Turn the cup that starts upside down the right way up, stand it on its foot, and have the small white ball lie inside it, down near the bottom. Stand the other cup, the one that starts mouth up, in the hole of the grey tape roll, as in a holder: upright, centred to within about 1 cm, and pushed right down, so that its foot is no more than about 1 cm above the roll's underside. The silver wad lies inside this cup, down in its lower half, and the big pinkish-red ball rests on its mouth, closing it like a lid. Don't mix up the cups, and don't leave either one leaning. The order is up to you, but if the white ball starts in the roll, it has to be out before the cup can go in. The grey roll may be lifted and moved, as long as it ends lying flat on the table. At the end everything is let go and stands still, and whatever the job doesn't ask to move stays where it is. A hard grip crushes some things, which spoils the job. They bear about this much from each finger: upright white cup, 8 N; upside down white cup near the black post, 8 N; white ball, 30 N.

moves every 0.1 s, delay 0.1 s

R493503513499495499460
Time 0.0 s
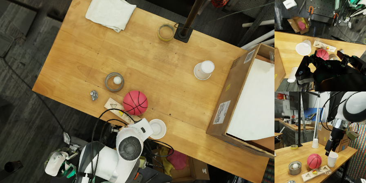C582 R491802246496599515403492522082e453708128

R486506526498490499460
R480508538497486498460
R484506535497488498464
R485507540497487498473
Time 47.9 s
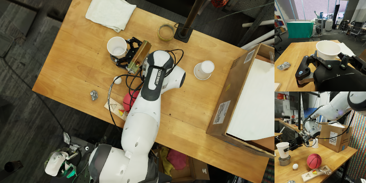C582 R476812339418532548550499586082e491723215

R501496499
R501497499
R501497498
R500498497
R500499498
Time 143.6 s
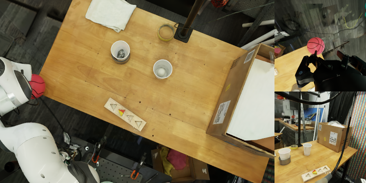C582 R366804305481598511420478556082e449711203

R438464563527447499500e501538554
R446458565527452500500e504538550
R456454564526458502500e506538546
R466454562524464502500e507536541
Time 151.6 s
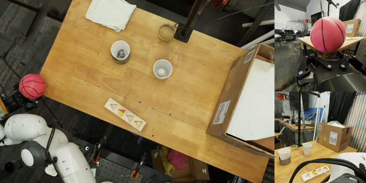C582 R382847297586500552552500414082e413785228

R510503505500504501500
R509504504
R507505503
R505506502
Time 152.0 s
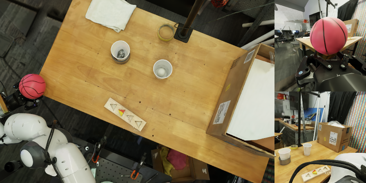C582 R383846298587500549549501413082e413786228

R504506501
R504506501
R504506500
R503505501
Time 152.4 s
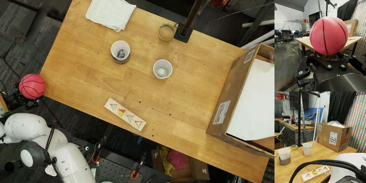C582 R384846297588500548548500412082e413786228

R501504502
R501503501
R501502501
hold
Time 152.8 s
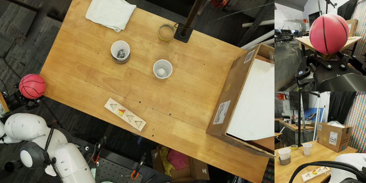C582 R384847298588500548548500412082e413786228

hold
hold
hold
hold
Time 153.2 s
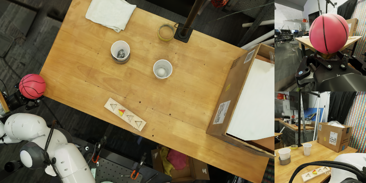C582 R384848298588501548548501412082e413786228

R501493501
R500486501
R500482501
R500479501
R501476501501498498500
R502475501502497496500
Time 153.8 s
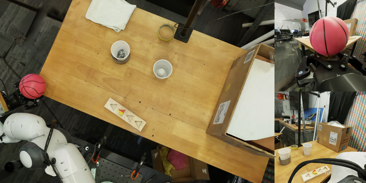C582 R384846298588502548548501412082e413784228

R505471501505495491500
R507467502507493486500
R508461504509487485500e512468508
R507457505508481486500e520456512
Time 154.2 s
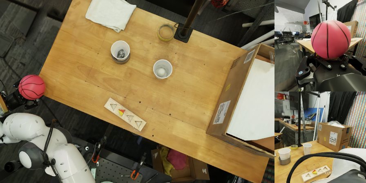C582 R385841299586495550550502414082e414781229

R510455506506481490500
R514454508504482493500
R519453514502484496500
R520454519502485497500
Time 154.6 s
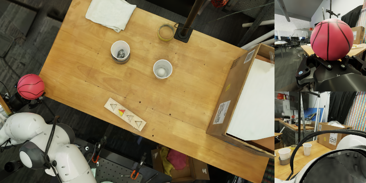C582 R389832301579485559560501420082e419771231

R520453527501486498500
R519453533501487499500
R517456535501490499500
R516459535500493498500
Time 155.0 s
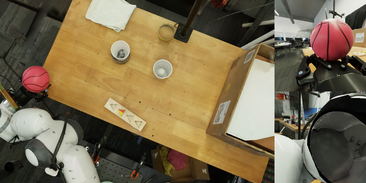C582 R399821311575485564565502424082e430758235

R511465530500495497500
R513470528500499497500
R515473527500502497500
R517476527500504497500
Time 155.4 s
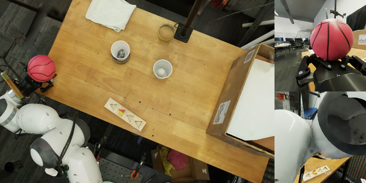C582 R407814319576484563564502423082e435753235

R521479529500508498500
R524481529499510498500
R525483527499511499500
R528488523499513500500
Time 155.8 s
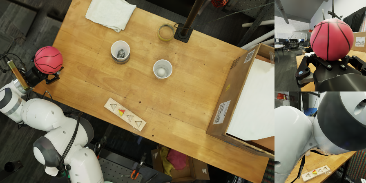C582 R418808328582482554555501417082e439753236

R531493519499514500500
R530497516498513500500
R533500511498513500500
R535501507498514500500
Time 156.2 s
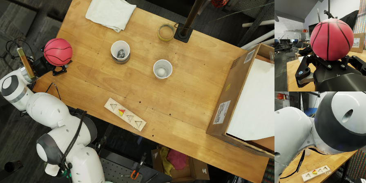C582 R430805333589483543544502410082e441754238

R533501504499513500500
R535501501499513500500
R536501498499513499500
R533501496499512499500
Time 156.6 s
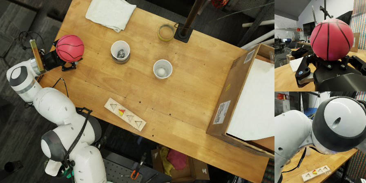C582 R442806335593484534535502406082e444756239

R535501495498513499500
R536501495498513499500
R533500495499512499500
R529501496499510499500
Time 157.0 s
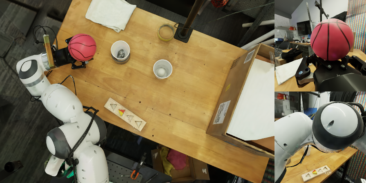C582 R455806335596484523524502403082e448757240

R523502496499508499500
R517502496498507499500
R512502496498506498500
R508502496499504498500
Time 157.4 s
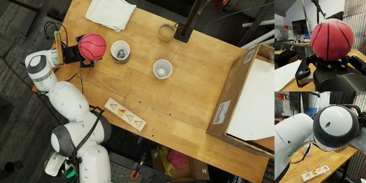C582 R465807335597484516517502401082e452758241

R505502497499503498500
R503502497
R503502498
R503502498
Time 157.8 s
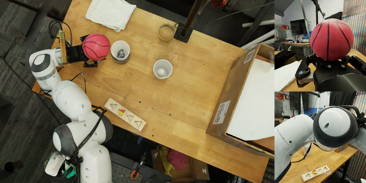C582 R469808335598484514515501401082e454759242

R503502499
R501502499
R498502499
R495501499
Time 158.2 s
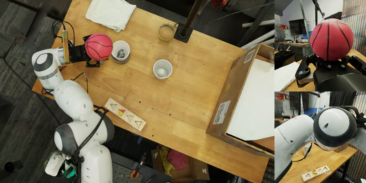C582 R471808335598484513513501401082e455759242

R493501500
R493501500
R493501500
R493500500
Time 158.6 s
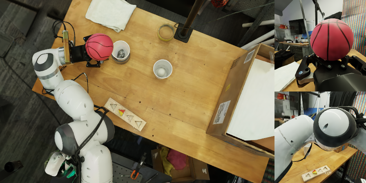C582 R471809335598484513514501401082e455759242

R495499499
R497498498
R500497498
R501498499
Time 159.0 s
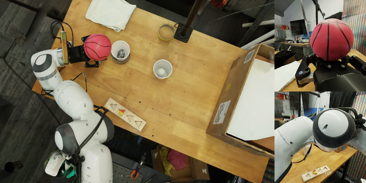C582 R469809335598483514515501401082e455760242

R502499500
hold
hold
hold
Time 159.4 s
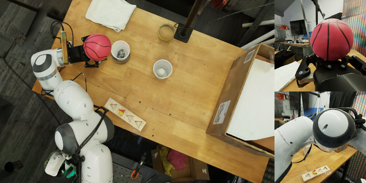C582 R470808335597482514514501401082e455760242

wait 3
R506503501499500503500
R513507501499500505500
R519510502498500507500
R523513503498499508500
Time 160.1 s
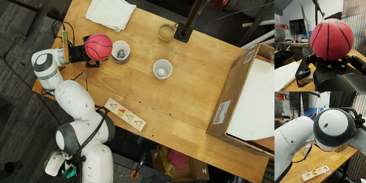C582 R472809335598485512513501401082e457760242

R523515504498498509500
R522515503498498509500
R515514502498498515500
R507513500498498521500
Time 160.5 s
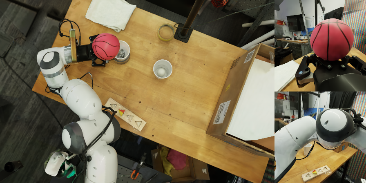C582 R479813336599492512512499401082e462758242

R501511499498498524500
R499507499499498525500
R498508498499497521500
R499510498500497516500
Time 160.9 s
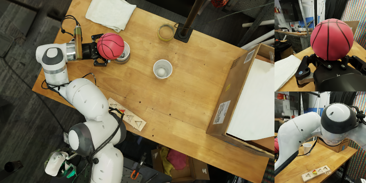C582 R480816337598515511511499401082e468755241

R498514497500497511500
R497516496500498508500
R496517496501498505500
R495516497502498504500
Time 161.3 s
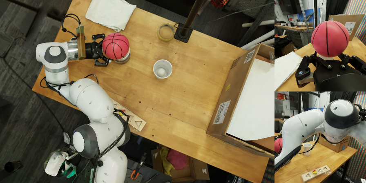C582 R480819337597522512513498401082e471753240

R486514496502499503500
R478512495502499503500
R465506494501499506500
R458502493501500508500
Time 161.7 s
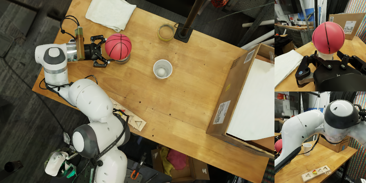C582 R477820336596523513514498401082e470753240

R459498493501501509500
R465496493501502508500
R473495493501503507500
R478496493500503506500
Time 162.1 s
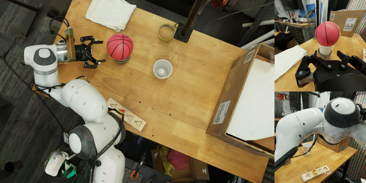C582 R465819335594531515516499401082e467752240

R482497494500503506500
R484497494500503505500
R486497495500503504500
R486497495500502503500
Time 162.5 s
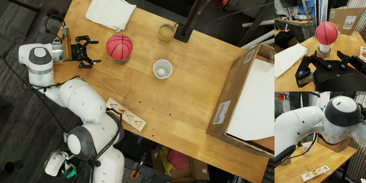C582 R461818335593535514516499401082e466752240

R486497494500502503500
R486497494500502503500
R488498494500502503500
R491498495500502502500
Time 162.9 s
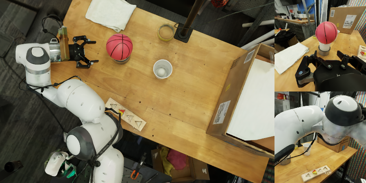C582 R459818334592537515516500401082e465751240

R494499495
R495499496
R496499496
R496499496
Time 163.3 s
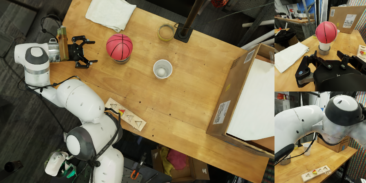C582 R458818334591538514516500401082e465751240

R496498497
R498498498
R500498499
R502498500
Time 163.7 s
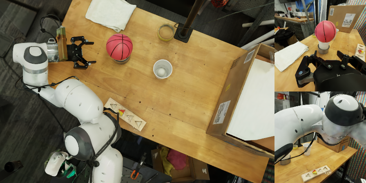C582 R456818333591539513514499401082e464751240

R502499500
hold
hold
hold
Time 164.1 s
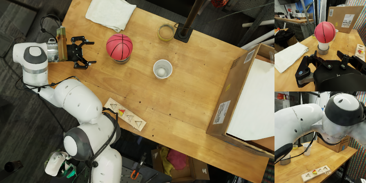C582 R457817333592538512514500401082e463751240

hold
hold
hold
hold
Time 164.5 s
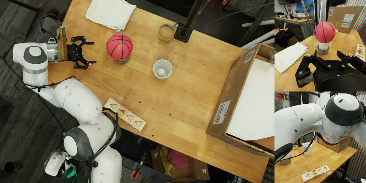C582 R457817333592538512514500401082e463751240

hold
hold
hold
hold
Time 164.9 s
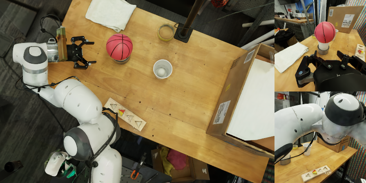C582 R457817333592538513514500401082e463751240

hold
hold
hold
hold
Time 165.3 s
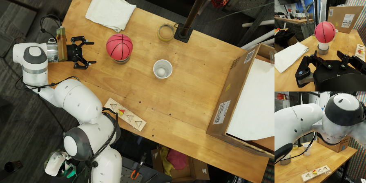C582 R457817333592538513514500401082e463751240

done
